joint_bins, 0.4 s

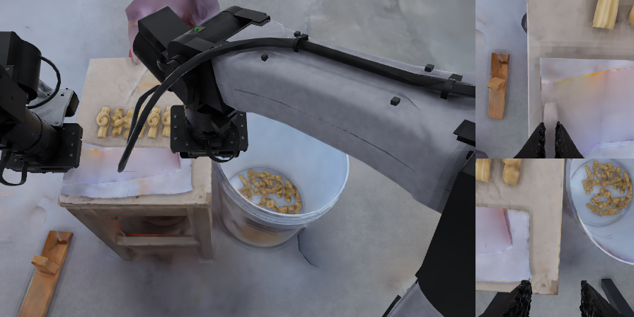R joints 36 106 83 -59 7 39, 316 -22 91, 19 -1 -98, -7 -100 0, 36. L joints -2 99 63 -41 1 3, 343 213 39, 20 -3 -98, -9 -100 1, 8. Camera 54 0 553, 46 -12 -88, -13 -99 7

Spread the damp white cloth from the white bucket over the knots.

133 135 136 127 129 134 98 128 131 124 135 125 128 0
